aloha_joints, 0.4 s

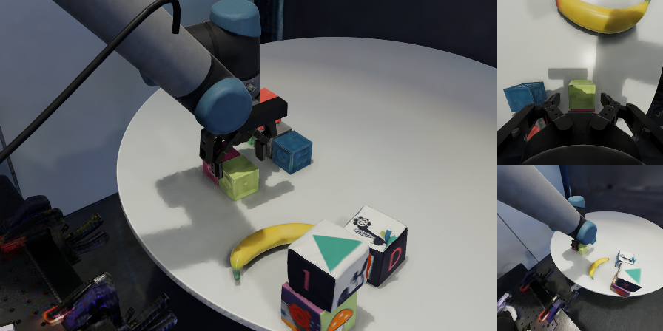R joints -191 -63 114 -142 -90 84, 555 28 57, 1 0 -100, -100 8 -1, 85. Camera 40 -646 719, 49 62 -62, 78 -62 0
[-3.334, -1.097, 1.998, -2.480, -1.572, 1.458, 1.00]

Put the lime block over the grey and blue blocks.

[-3.335, -1.055, 2.009, -2.525, -1.568, 1.451, 1.00]
